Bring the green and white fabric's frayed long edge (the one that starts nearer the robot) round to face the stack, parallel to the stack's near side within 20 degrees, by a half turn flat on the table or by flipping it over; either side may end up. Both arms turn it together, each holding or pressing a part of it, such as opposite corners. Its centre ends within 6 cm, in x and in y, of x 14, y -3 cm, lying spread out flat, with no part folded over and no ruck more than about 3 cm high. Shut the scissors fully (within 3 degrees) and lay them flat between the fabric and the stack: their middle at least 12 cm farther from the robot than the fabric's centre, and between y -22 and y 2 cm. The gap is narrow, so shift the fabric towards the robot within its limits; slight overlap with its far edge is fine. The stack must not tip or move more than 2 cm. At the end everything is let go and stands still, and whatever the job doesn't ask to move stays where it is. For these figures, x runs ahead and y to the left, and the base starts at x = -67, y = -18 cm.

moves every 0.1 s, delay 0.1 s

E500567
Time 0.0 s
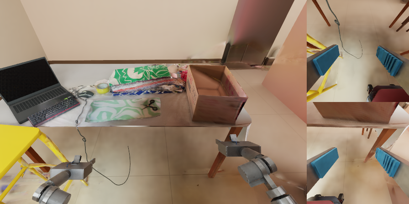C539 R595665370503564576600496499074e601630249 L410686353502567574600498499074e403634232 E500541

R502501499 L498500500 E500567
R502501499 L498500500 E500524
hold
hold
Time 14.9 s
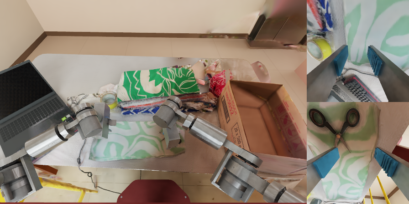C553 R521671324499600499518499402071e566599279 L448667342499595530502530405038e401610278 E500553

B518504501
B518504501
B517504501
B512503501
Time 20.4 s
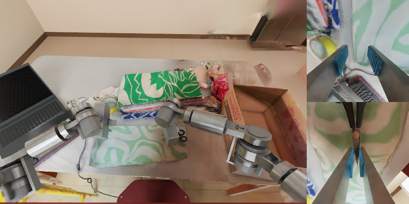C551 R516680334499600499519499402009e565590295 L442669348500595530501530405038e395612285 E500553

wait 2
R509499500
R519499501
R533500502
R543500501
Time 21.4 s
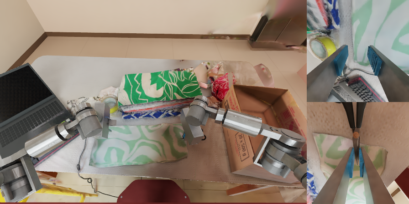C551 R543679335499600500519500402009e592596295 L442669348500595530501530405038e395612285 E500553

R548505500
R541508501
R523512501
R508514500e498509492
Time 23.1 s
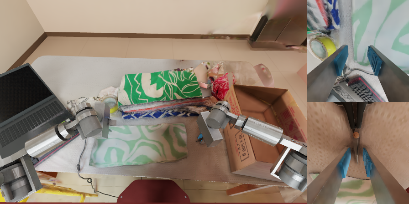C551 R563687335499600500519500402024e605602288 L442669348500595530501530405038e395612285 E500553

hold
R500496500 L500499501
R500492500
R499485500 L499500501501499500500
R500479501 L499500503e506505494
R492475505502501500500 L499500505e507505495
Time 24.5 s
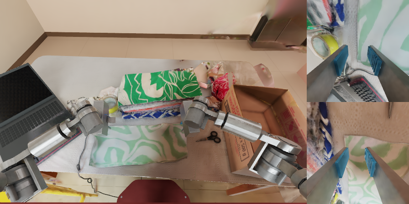C551 R536672349498597523509523403032e587600292 L440670352499595532504532405038e398613283 E500553

R465495518508502501500 L499500504
R473495513507502501500e474499496 L500500503
R480497509505501500500e480500495 L499500502501499500500
R490499504
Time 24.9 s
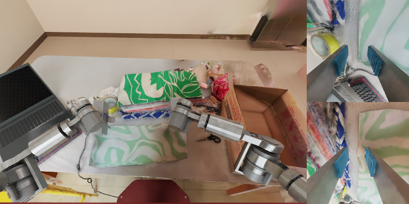C551 R523670357498594535506535406032e576599292 L440670353499595532504532405038e398613284 E500553

R497499501
hold
hold
hold
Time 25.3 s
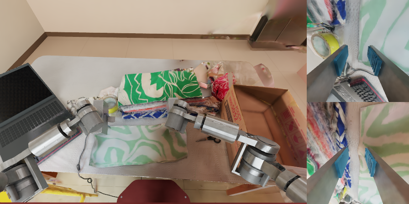C551 R521670357498594535506535407032e573599292 L440670353499595533505533406038e398613283 E500553

hold
R501504502 L500505502500500500495
R503509504500501501500 L501510504499500500495
R504517507 L501518506499501500495
R504524510 L502524507
R503522506 L501522504
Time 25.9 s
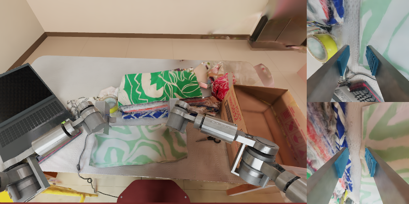C551 R523676360498593536504536407032e573599291 L440677356499595532504532405032e399613284 E500553

R500518501 L501519502
R500513500 L500513501
R500508500 L500508500
R500503500 L500503500
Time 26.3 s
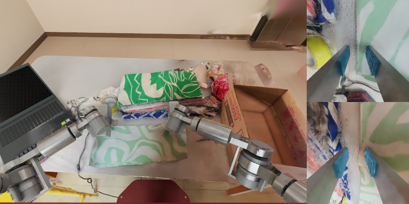C551 R523683361498593536504536407032e570600289 L440684356499595532504532405031e400614283 E500553

hold
hold
hold
R500502500 L500501500
R499503500
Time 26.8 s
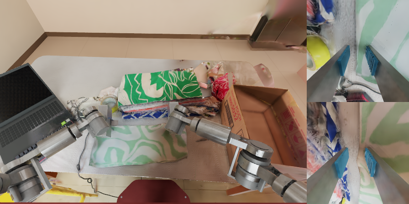C551 R523684361498593536504536407032e569600289 L440684356499595532504532405031e400614283 E500553

R499503500 L500501500
R500503500
R500503500 L500502500
hold
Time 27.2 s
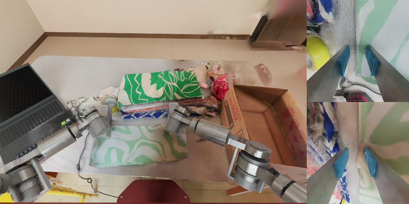C551 R523685361498593536504536407032e568600289 L440685356499595532504532405031e400614283 E500553

R500502500500501500494 L500501500500500500495
R500503499500501500494 L500501500500500501495
R500503499e502496504 L500502500
R500503500e503495505
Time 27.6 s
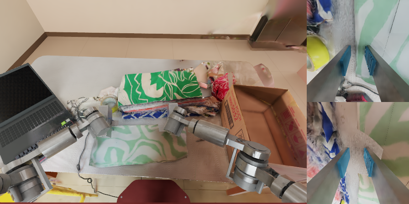C551 R523686361498593536504536407027e567600288 L440685356499595532504532405027e400614283 E500553

R500502500500500500473 L500502500500500500473
R500503500500500501473 L500502500500500500473
R500505498499500500492 L500501500500500500492
R500500498499500500492 L500500500500501500492
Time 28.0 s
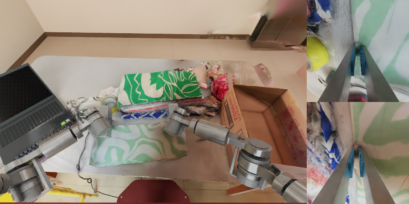C551 R522686362498593536504536407009e568599290 L440686357498595532504532405008e401614283 E500553

R500500499500500500492 L501500500500501499492
hold
hold
hold
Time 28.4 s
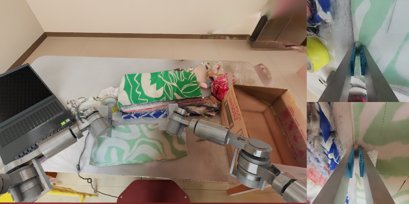C551 R523687361498593536504536407009e568599290 L440686357499595532503532405008e400614282 E500553

hold
R501493497 L500494498
R501486495 L501487497
R504475494499501500492 L502476496
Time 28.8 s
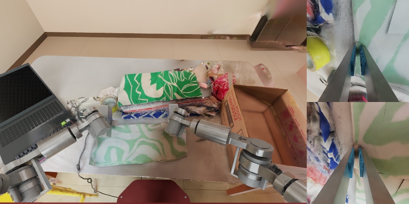C551 R523685359498594535504535407009e571599290 L441684356499595532503532405008e400614283 E500553

R505466491 L503468494
R505459490499501500492 L504462494500501500492
R506455488 L504458494
R507454490499502499492 L505455496500502500492
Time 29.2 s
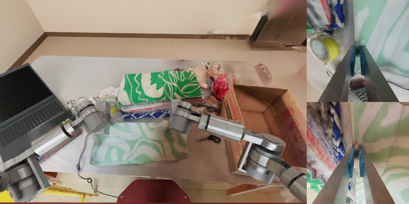C551 R524670355498594533503533406009e578597293 L442670353499595532502532405008e399612285 E500553

R507454493e503493505 L506454497
R506452495499502500492e500494505 L506453500500502500492
R507452496 L506453502499503500492
R506454497499502500492 L506454503
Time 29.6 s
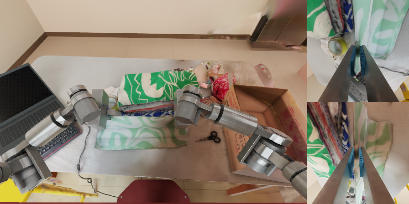C551 R527650351500595531500531405009e581594297 L445650352501595531499531405008e402607291 E500553

R506455498 L506455504500502500492
R504462501499501500492e490489505 L504462505
R501470504e486492503 L502470505
R499497494498501500492 L500496495498500500492
